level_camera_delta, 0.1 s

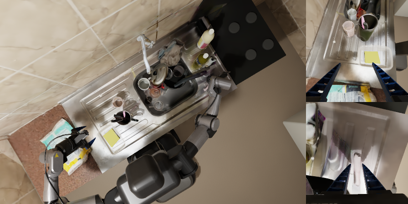R 447 1402 194, 12 98 12, 69 0 -72, 34. L -416 1200 -155, 43 82 37, 65 0 -76, 95. Camera 1423, 0 100 4, 100 0 0

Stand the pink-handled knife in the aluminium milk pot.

R501502499500501500501 L500500500500500500501
